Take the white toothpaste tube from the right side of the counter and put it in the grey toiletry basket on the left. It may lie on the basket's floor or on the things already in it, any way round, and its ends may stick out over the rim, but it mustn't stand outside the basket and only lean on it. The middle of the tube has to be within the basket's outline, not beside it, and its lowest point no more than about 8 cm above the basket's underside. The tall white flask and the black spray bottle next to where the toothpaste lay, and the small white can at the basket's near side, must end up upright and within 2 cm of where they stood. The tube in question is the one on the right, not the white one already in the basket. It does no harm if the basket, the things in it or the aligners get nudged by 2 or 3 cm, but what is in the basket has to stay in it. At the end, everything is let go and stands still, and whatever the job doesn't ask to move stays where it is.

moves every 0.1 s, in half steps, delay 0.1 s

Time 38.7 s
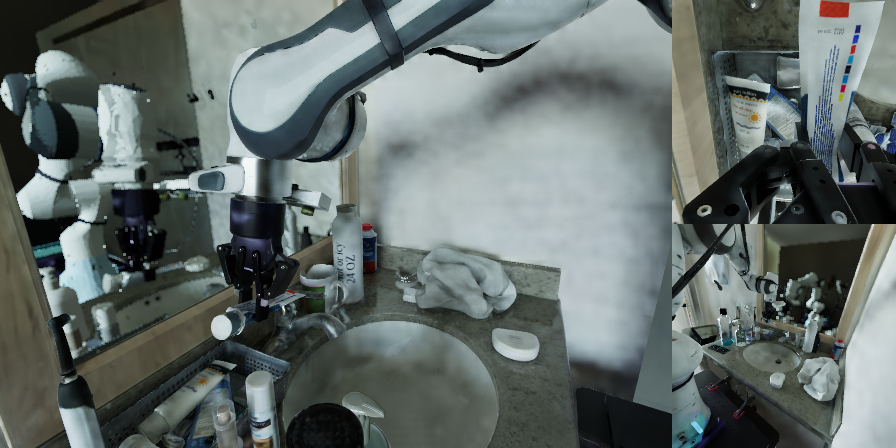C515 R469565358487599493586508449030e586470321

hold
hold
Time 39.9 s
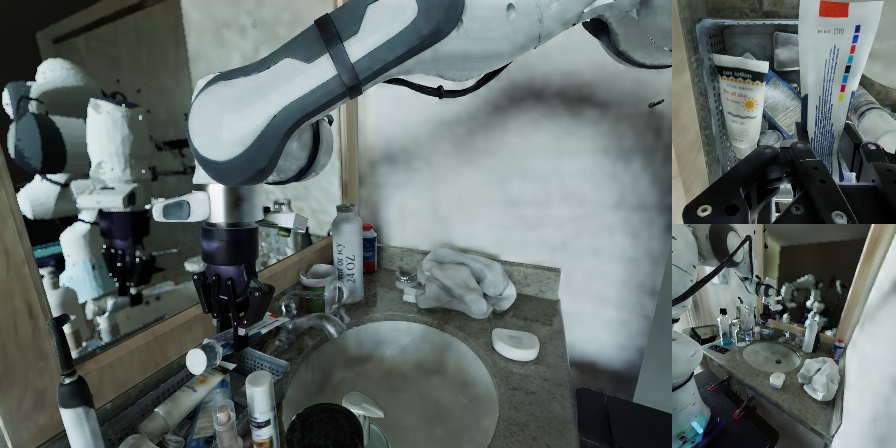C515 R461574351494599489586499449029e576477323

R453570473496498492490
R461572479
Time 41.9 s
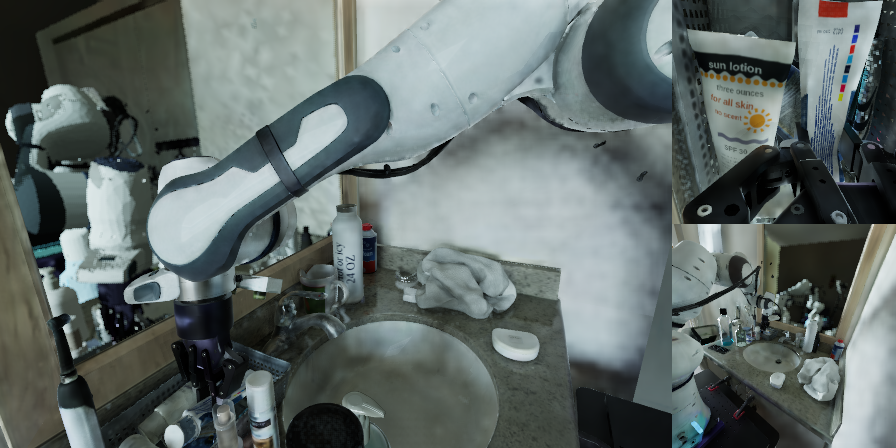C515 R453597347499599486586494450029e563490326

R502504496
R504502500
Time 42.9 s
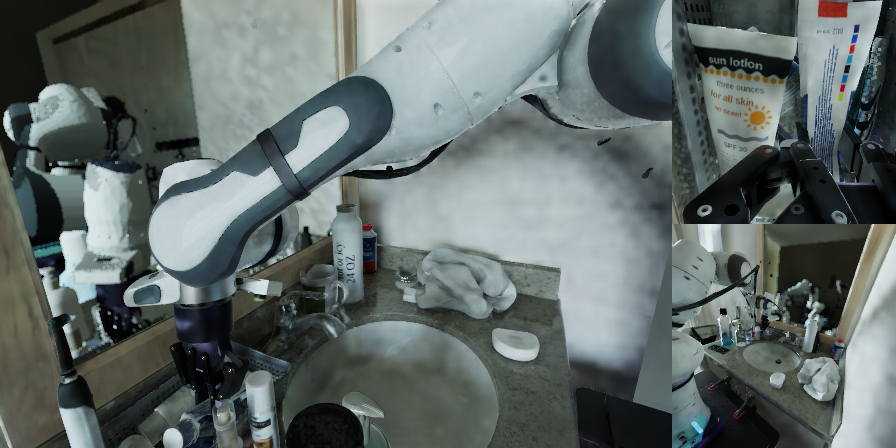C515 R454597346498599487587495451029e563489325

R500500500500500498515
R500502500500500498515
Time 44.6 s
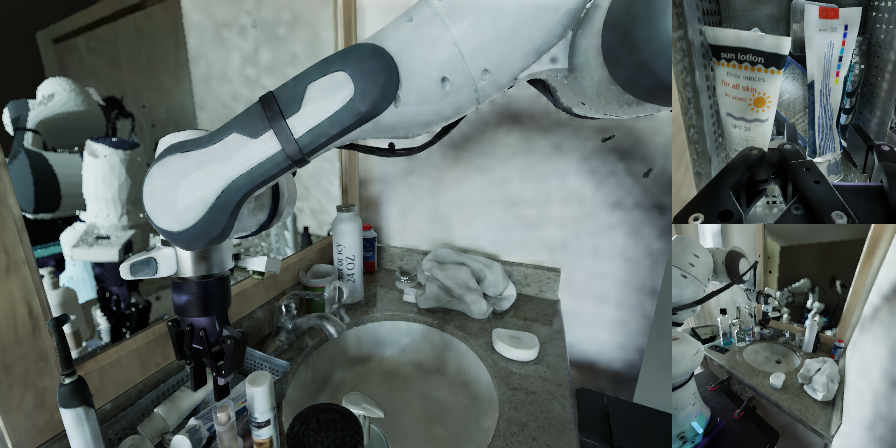C515 R454586347499599486587494451044e566487324

R520374515500502502540
R518396514500502500540
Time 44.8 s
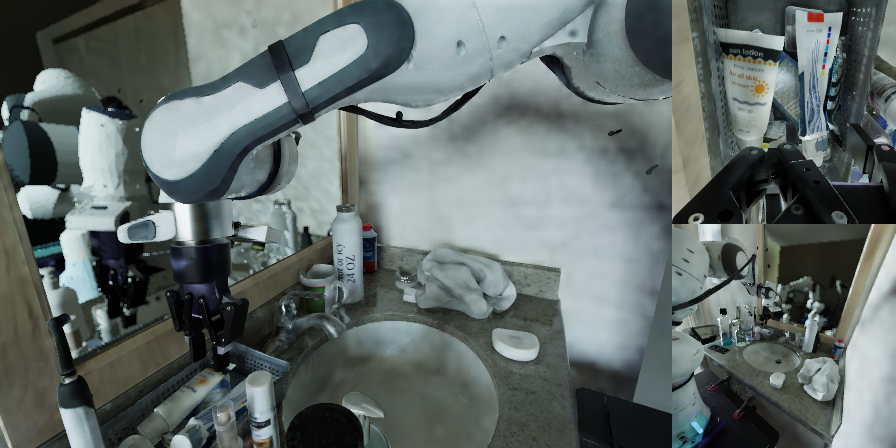C515 R455575348499599487587494451045e569483324

R514440512500502500540
R508474508500502500531
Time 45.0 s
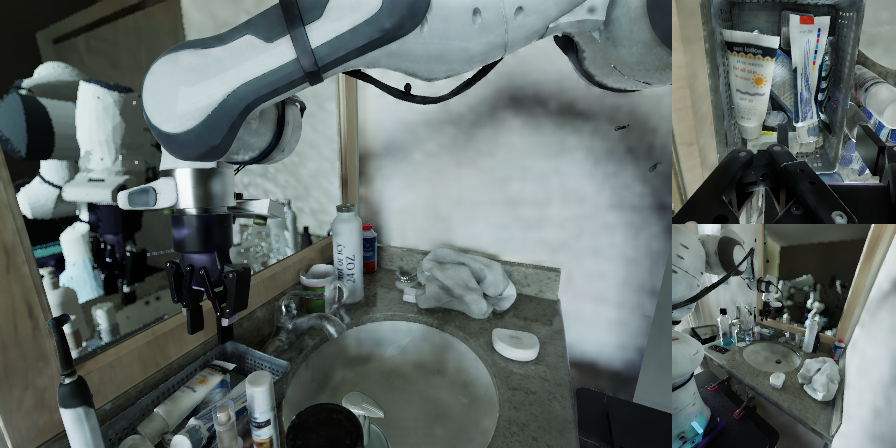C515 R457565349499599487587495451066e571481323

R504498506500502500522
R504506506500502500512
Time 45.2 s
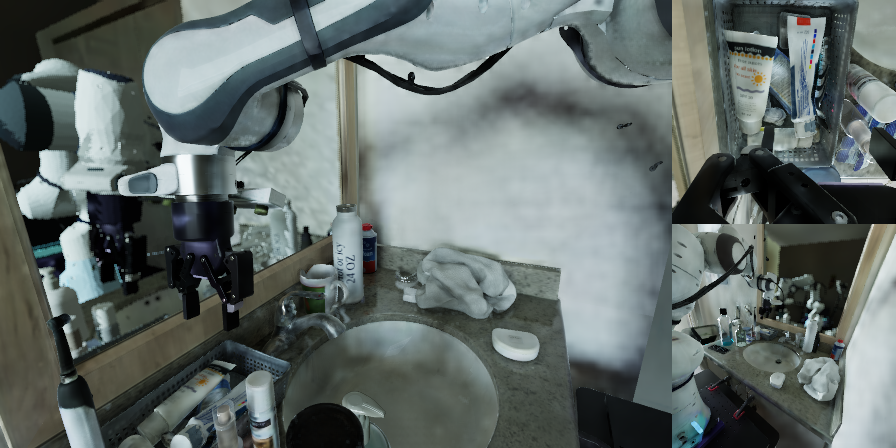C515 R457564349498599487587495451084e572480323

R504506506
R504506506
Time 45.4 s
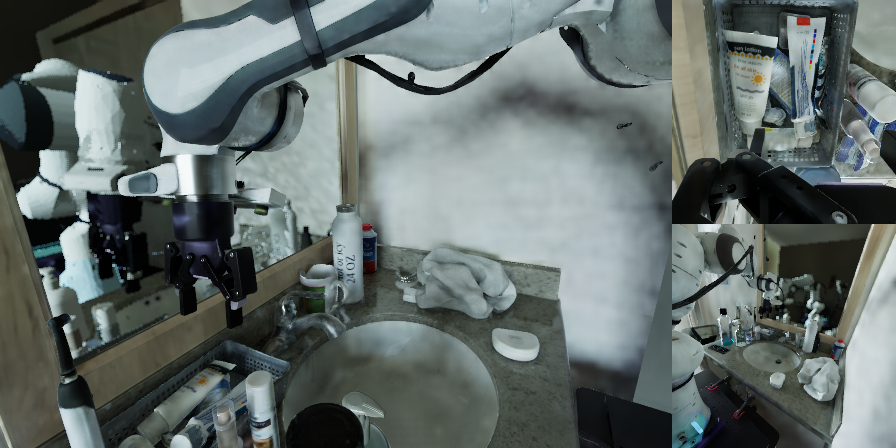C515 R457564349498599487587495451088e572480323

R502506504
R502504502
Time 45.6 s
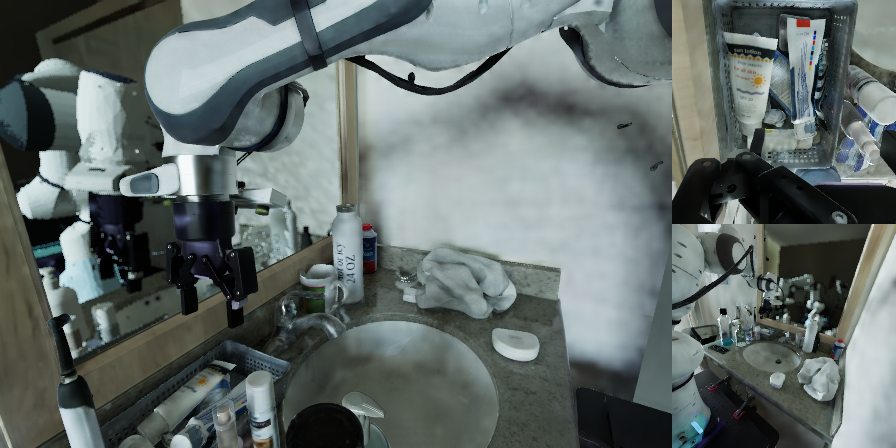C515 R457565350499599487587495451088e572480323

hold
hold
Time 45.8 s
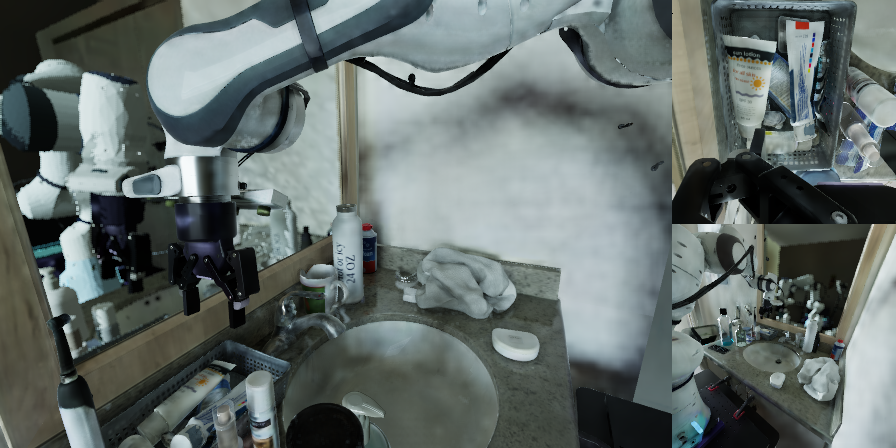C515 R458565350499599486587494451088e572480324

hold
hold
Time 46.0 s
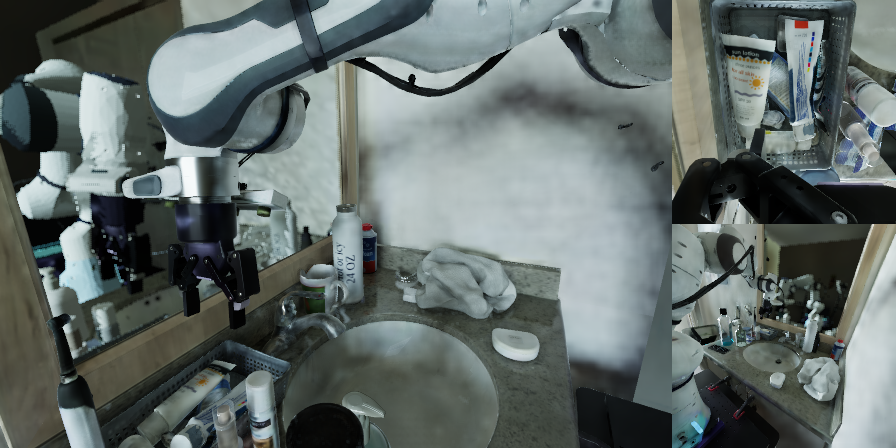C515 R458565350499599486587494451088e572480324

hold
hold
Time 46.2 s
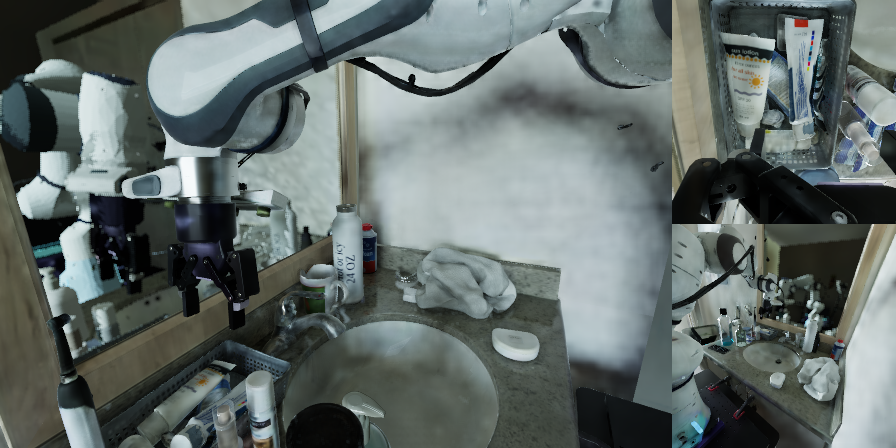C515 R458565350499599486587494451088e572480324

hold
hold
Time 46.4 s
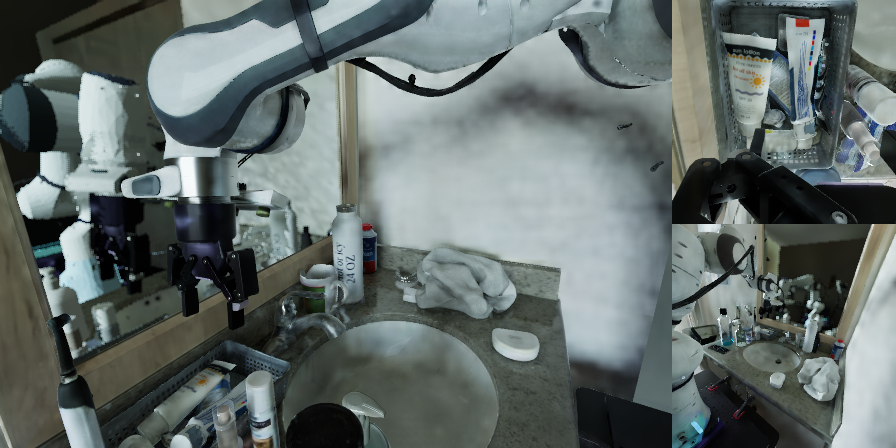C515 R457565350498599486587494451088e572480324

hold
hold
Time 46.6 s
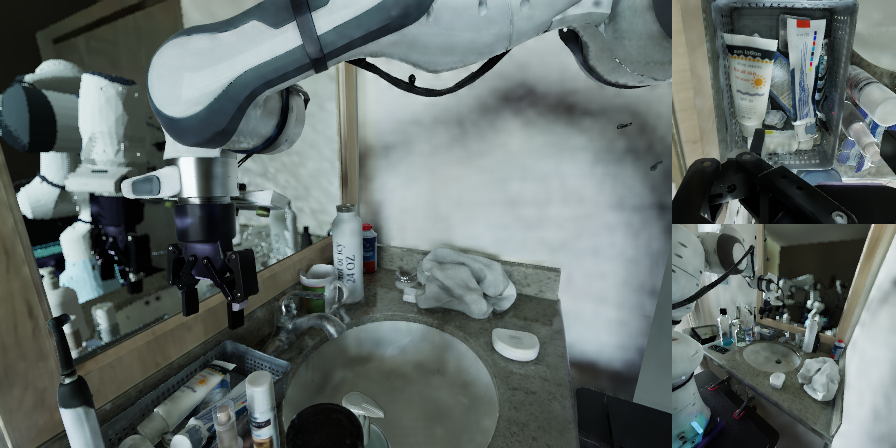C515 R457565350498599486587495450088e572480324

hold
hold
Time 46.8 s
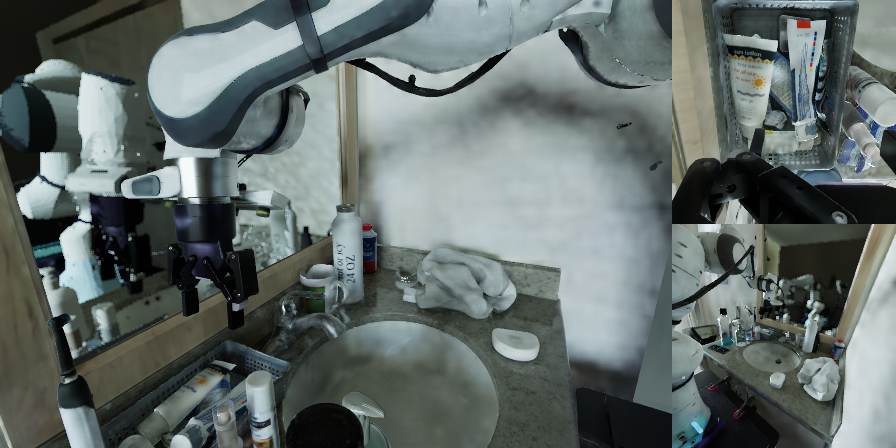C515 R457565350498599487587495450088e572480324

hold
hold
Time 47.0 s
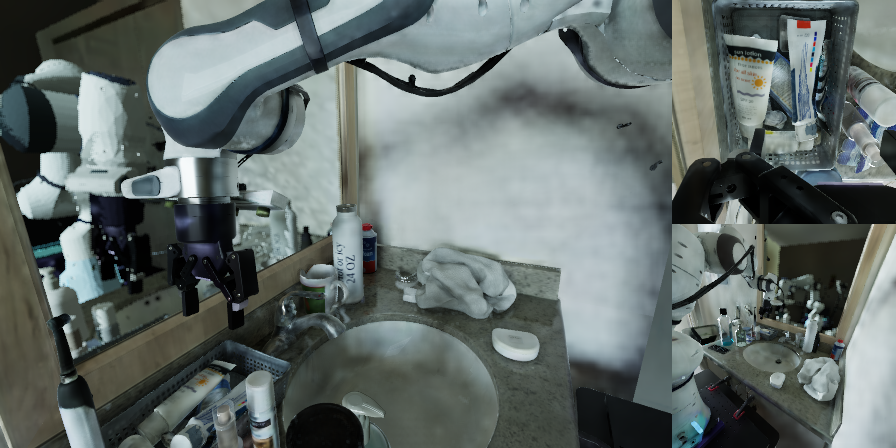C515 R457565350498599487587495450088e572480324

hold
hold
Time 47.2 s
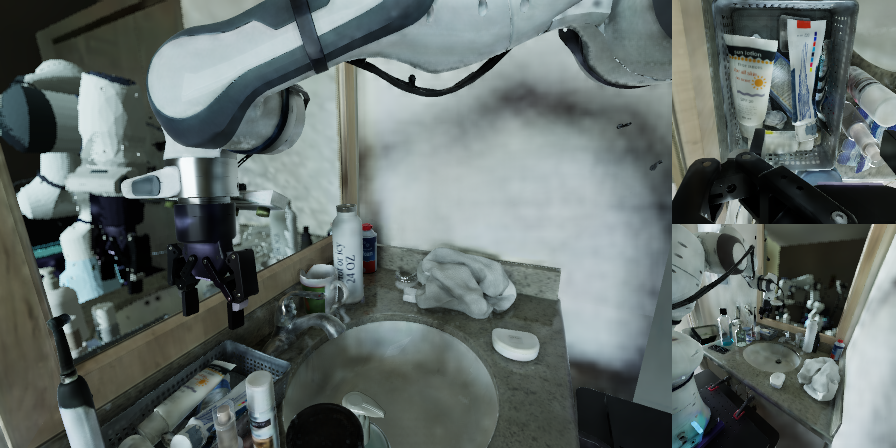C515 R457565350498599487587495450088e572480324

hold
hold
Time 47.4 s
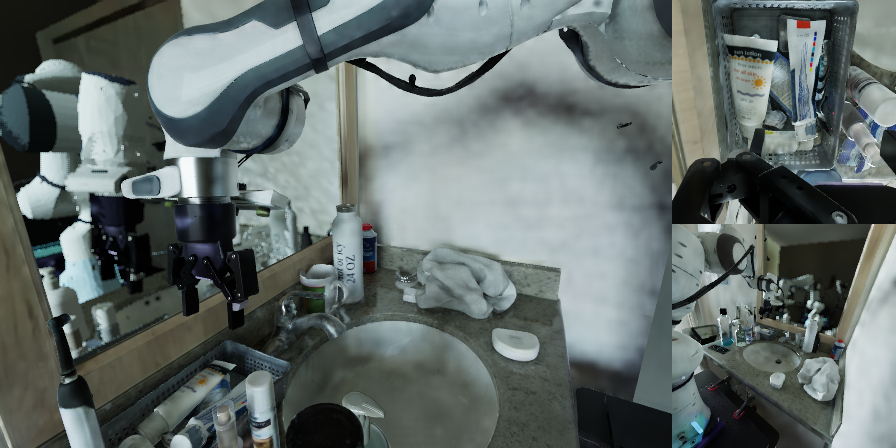C515 R457565350498599487587495450088e572480324

hold
hold
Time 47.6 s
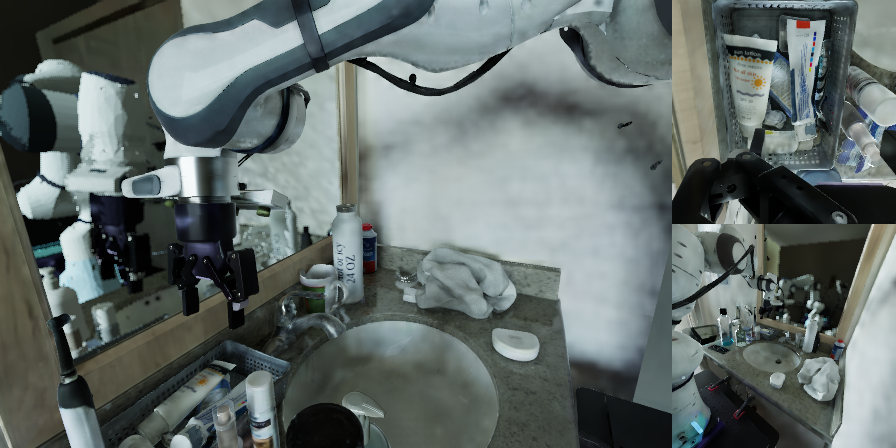C515 R457565350498599487587495450088e572480324

hold
hold
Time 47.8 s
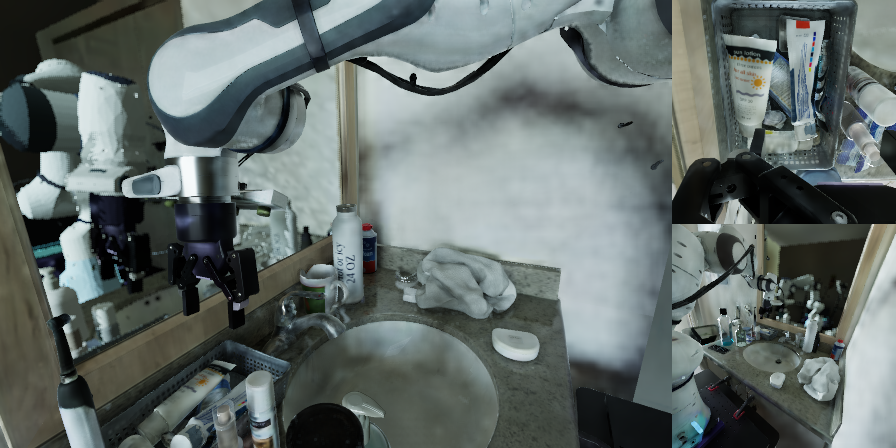C515 R457565350498599487587495450088e572480324

done
